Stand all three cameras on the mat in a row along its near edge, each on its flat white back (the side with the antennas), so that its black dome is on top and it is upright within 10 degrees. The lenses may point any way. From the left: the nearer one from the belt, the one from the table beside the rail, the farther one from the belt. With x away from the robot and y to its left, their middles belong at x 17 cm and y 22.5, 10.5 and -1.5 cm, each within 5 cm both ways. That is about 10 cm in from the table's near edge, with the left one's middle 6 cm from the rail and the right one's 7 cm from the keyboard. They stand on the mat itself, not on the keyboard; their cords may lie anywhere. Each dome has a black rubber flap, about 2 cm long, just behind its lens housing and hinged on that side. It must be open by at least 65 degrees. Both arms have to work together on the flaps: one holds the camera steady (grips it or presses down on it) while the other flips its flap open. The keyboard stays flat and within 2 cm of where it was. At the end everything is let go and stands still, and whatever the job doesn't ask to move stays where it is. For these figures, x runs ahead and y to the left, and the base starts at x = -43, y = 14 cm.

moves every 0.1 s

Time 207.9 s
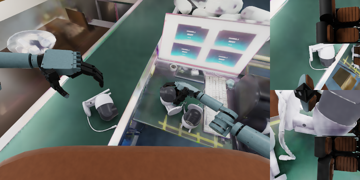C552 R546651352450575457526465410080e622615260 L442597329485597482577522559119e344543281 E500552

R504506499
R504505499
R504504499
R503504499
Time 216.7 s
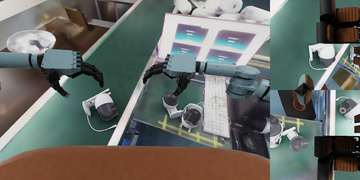C552 R530607338499599484573489432121e636577286 L442597329485597482577522559119e344543281 E500552

B486497481
B485497480
B485497480
B485497479
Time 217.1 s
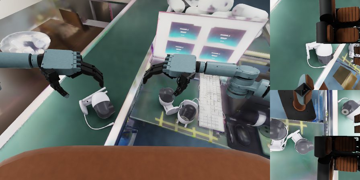C551 R532608335499599484572489431121e637579281 L444598328485597483579522558119e345544282 E500552

B485496479
B485496479
B485496479
B485497480
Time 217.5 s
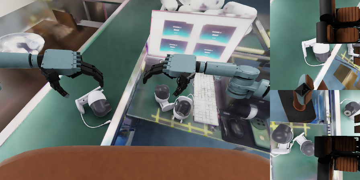C551 R530606338499599484572489432121e635577285 L441597330485597483578522558119e343542283 E500552

B485497480
B485497480
B485497480
B485496479
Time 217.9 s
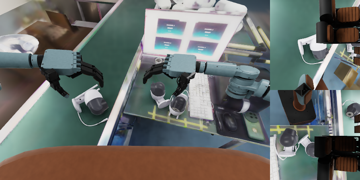C552 R532606337499599484573489432121e637577285 L444596328485597483578522559119e346542280 E500552

B485496479
B485496479
B485497479
B485497480
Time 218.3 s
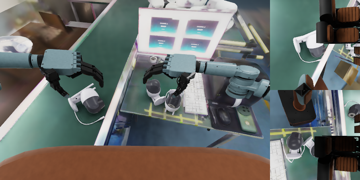C552 R530607338499599484573489433121e635578287 L441597329485597482577522559119e344543281 E500552

B485497480
B485496480
B485496480
B485496479
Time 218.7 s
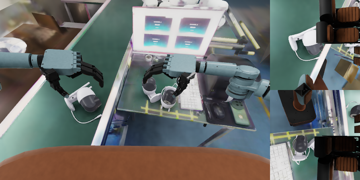C552 R534608336499599484572489431121e639579283 L445598329485597483578522558119e347544283 E500552

B485497479
B485497479
B485497479
B485496480
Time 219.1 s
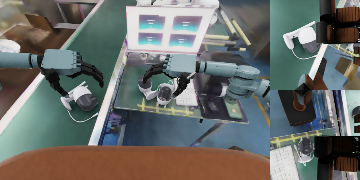C552 R532607338499599484572489432121e638577285 L444597330485597483578522558119e346543283 E500552

B485496480
B485496480
B489497485
B493498491
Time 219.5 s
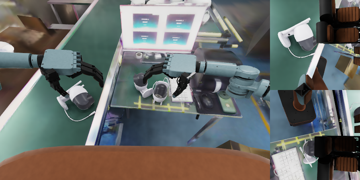C552 R530608337499599484573489432121e636579285 L442598328485597483577522559119e344544280 E500552

B497499495
hold
hold
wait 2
Le500499500
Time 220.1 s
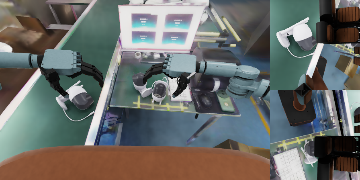C552 R530608337499599484573489432121e636579285 L442598328485597482577523559119e344544280 E500552

L501500499e500499500
L502499499501501499500e500500500
L503499499502502499500e501501501
L505498499502502499500e501501501
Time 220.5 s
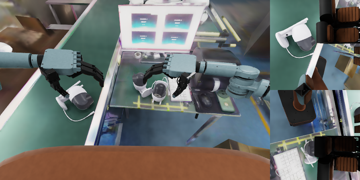C552 R530608337499599484573489432121e636579285 L443597328486598484578521558119e345544280 E500552

L506497499503502498500e501500501
L507497498503502497500e501500501
L508497498503503497500e501501502
L508496498505503497500e502501502
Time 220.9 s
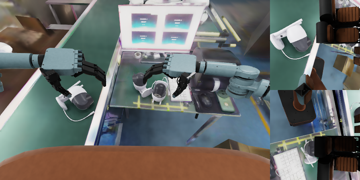C552 R530608337499599484573489432121e636579285 L445596328489599490581515556119e345544281 E500552

L509495499505502496500e501500501
L510495499505502495500e502500502
L510495499506503495500e502501503
L511494499505502496500e502501503
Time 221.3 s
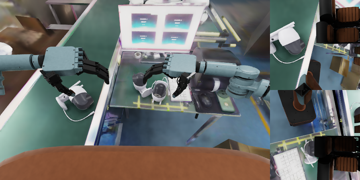C552 R530608337499599484573489432121e636579285 L449594328495600500584504554119e346544282 E500552

L511494501506501496500e502501503
L511493501507501495500e502501503
L511493501507501494500e502501503
L511493502507500494500e503501503
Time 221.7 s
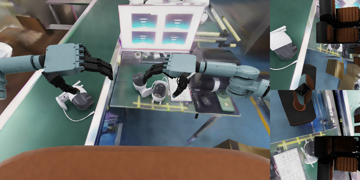C552 R530608337499599484573489432121e636579285 L454590329504599512584490553119e347545283 E500552

L510494504507499495500e503501503
L510494504507498495500e503501503
L509494505507497495500e503501503
L508495506507496496500e503501503
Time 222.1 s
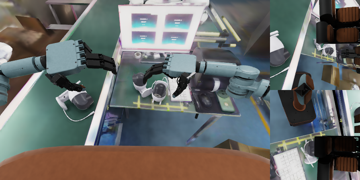C552 R530608337499599484573489432121e636579285 L458587332511596525581477554119e348545284 E500552

L506496507507496497500e503501503
L505497507507495497500e503501503
L504498509507494497500e503501503
L503499509506493498500e503502504
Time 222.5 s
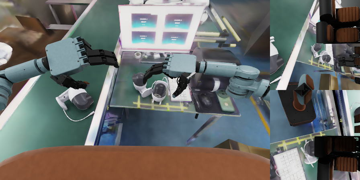C552 R530608337499599484573489432121e636579285 L460586336512592538575467557119e349545286 E500552

L501501510507492499500e503501503
L499503508506493500500e503501503
L497506508505492502500e503501503
L496508509505491502500e503501503
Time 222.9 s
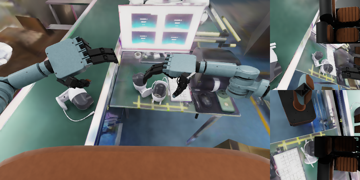C552 R530608337499599484573489432121e636579285 L459587341505587549568461562119e350546287 E500552

L495509508504491503500e504501504
L493511507504491505500e503501503
L491512505504492506500e503501503
L490515504503492507500e503501503
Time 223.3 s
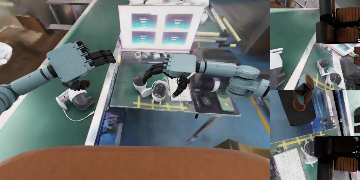C552 R530608337499599484573489432121e636579285 L456591344493583555562461568119e352546288 E500552

L489516503503492508500e503501503
L488516501503492508500e503501503
L487517500502492509500e503501503
L487518498501493510500e503501503
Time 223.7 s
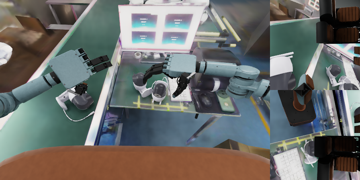C552 R530608337499599484573489432121e636579285 L450598346473577557558465574119e353547290 E500552

L487518496501494511500e503501503
L487518495501495512500e503501502
L487517493501496511500e502501502
L486517492500497511500e502501502
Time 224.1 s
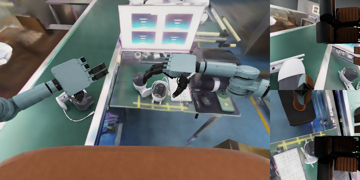C552 R530608337499599484573489432121e636579285 L444605344456569557558473577118e354548291 E500552

L486517492500497512500e502500502
L487515491500497512500e503501503
L488514490499498511500e503501502
L489514490499499511500e502500502
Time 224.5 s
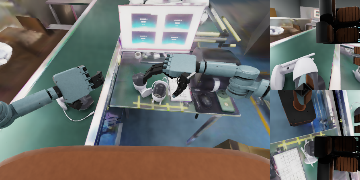C552 R530608337499599484573489432121e636579285 L438611341442560556559483579118e355548291 E500552

L489512491500500511500e502501502
L490511491499500509500e502501501
L491510491499500508500e502501501
L492508491500500508500e502501502
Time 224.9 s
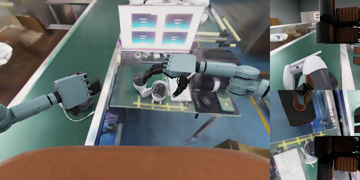C552 R530608337499599484573489432121e636579285 L433615338434551556560491579118e356548292 E500552

L493507492499500507500e502501502
L495507493499501506500e501500501
L496505495500501505500e501500501
L497504496499500503500e501500501
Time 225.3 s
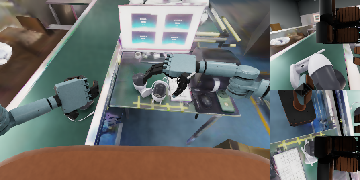C552 R530608337499599484573489432121e636579285 L431617336431546556561496579118e356548292 E500552

L498503497e500500500
L499501498e500500500
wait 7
L498506501
L496512503500499500500
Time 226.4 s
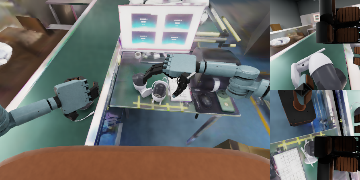C552 R530608337499599484573489432121e636579285 L431618335431545556561497579118e356550292 E500552

L495514503500498500500
L495514502500498499500e492525495
L497510501e491522494
L496511501499498499500
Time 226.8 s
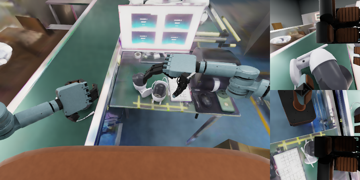C552 R530608337499599484573489432121e636579285 L429623336430546554559496580118e354556291 E500552

L496510503
L495511503500499499500
L496510503
L497507502
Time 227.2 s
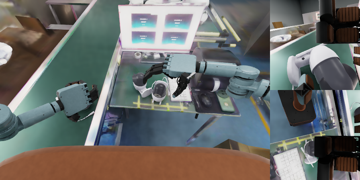C552 R530608337499599484573489432121e636579285 L428627337430547553558495581118e353559290 E500552

L496506502
L496506503500499500500
L496506503
L496506503
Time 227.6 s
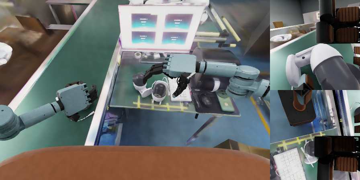C552 R530608337499599484573489432121e636579285 L426629339429547553558495582118e353560290 E500552

L496505502
L497504502
L498503502
L498503502
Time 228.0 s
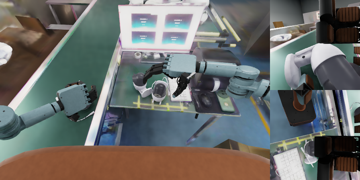C552 R530608337499599484573489432121e636579285 L425631340429547553558495582118e352561289 E500552

L498503502
L498503501
L498503501
L498502502
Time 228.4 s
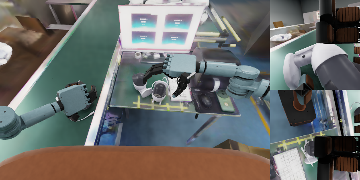C552 R530608337499599484573489432121e636579285 L424632340429547553558495582118e352561289 E500552

L498502502
L498502501
L498502501
L498502501
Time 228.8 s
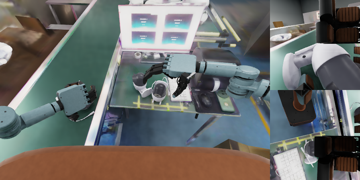C552 R530608337499599484573489432121e636579285 L423632341429547553558495582118e351561289 E500552

L498501501
L499501501
L499502502
L498502502
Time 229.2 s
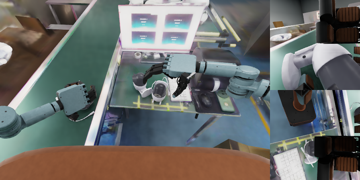C552 R530608337499599484573489432121e636579285 L423633341429547553558495582118e351561288 E500552

L498501501
L498501501
L498502502
L499502501
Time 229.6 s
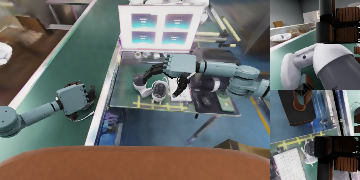C552 R530608337499599484573489432121e636579285 L422633342429547553558495582118e351561288 E500552

L500501500
hold
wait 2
L500500501500500500479
L501500502500500500479
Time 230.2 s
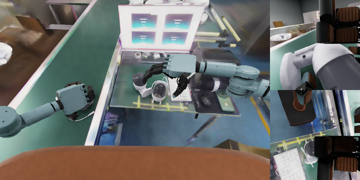C552 R530608337499599484573489432121e636579285 L422634342429547553558495582098e351561288 E500552

hold
L501501501500500500480
L501501502500500500479
hold
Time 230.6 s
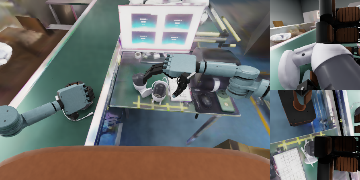C552 R530608337499599484573489432121e636579285 L423634343429548552557495582081e351561288 E500552

L500500501500500500460
L500500500500500500460
L500500500500500500460
L500500500500500500460
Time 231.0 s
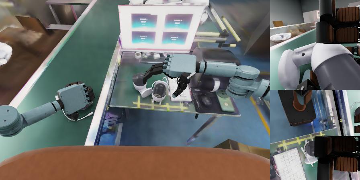C552 R530608337499599484573489432121e636579285 L423634343429548552557495582081e351561288 E500552

L500500500500500500460
hold
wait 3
L500500500500500500526
L500500500500500500526
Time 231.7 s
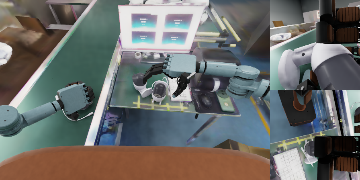C552 R530608337499599484573489432121e636579285 L423634343429548552557495582087e351561288 E500552

L499500500500500500528
L500501500500500500509
L500501500
hold
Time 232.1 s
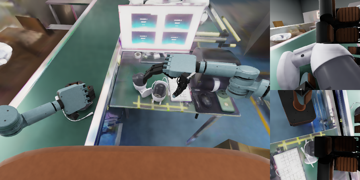C552 R530608337499599484573489432121e636579285 L423634343429547552557495582101e351561288 E500552

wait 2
L499500501499502500500
L499500501497504500500
L498499502497504501500
L498499502496504501500
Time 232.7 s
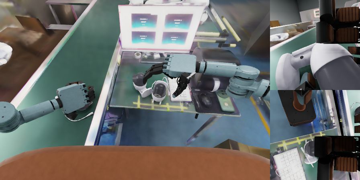C552 R530608337499599484573489432121e636579285 L423634343431548554561498579101e350558287 E500552

L497499502496504500500
L497499502497504500500
L498499502498502500485
L500500501499501500485
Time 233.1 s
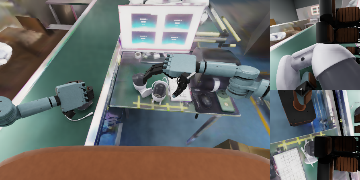C552 R530608337499599484573489432121e636579285 L422633344434551555565502576091e348555286 E500552

L501501501500501500482
L501501500500500500488
L500501500500500500460
L500501499499501500460
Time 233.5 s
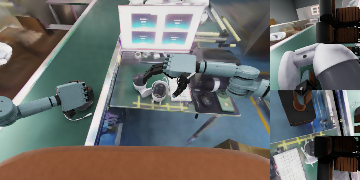C552 R530608337499599484573489432121e636579285 L422633344434551555565501576085e349555286 E500552

L500501499499501500460
hold
hold
hold
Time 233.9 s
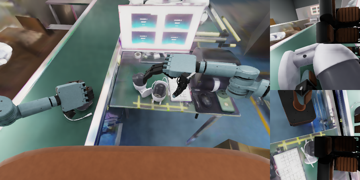C552 R530608337499599484573489432121e636579285 L422634344434551555565502576085e349555286 E500552

hold
hold
hold
L500498500
L500495500
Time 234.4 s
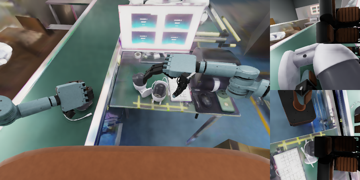C552 R530608337499599484573489432121e636579285 L422633344434552555565502576085e348554286 E500552

L500491500
L500488500
L500492501
L500497501
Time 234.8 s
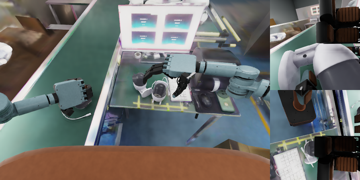C552 R530608337499599484573489432121e636579285 L422630344434552555565502576085e348551285 E500552

hold
hold
L500491500496497494490
L501481500492494488490
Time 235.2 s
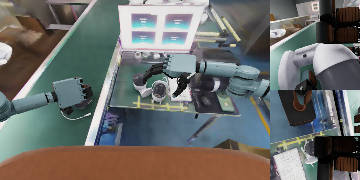C552 R530608337499599484573489432121e636579285 L422629343435556551563502577084e347551284 E500552

L503482501491494486490
L505488501491494486490
L506494500491494486490
L507497499491494486490
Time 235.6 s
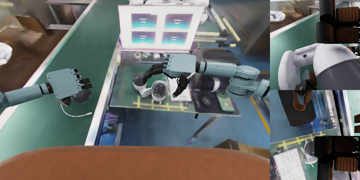C552 R530608337499599484573489432121e636579285 L425623344447578534555501584084e344549281 E500552

L508500499491494486490
L509501499491494486490e501501501
L508501499491495486490e502499502
L508499500492495487490
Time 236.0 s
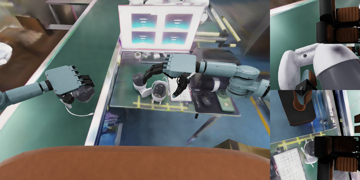C552 R530608337499599484573489432121e636579285 L429623342462591519549502587084e344551280 E500552

L509501499491494487490
L509502499491494486490
L509502499491494486490
L509502499491494487490
